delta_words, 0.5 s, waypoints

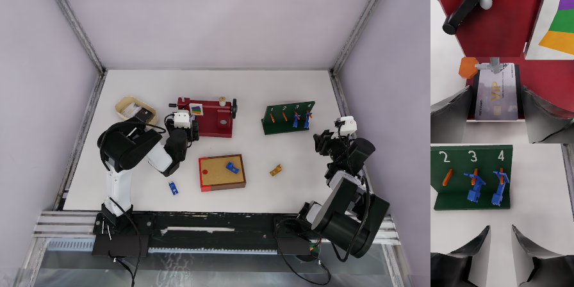R 379 759 444, -11 25 96, 99 0 12, 24. L -131 827 544, 7 17 98, 100 0 -7, 65. Camera 874, -1 88 48, 100 1 0

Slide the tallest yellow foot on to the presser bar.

R right 0 tipaway 0 close 1 L left 3 up 44 near 51 tipnear 4 close 2
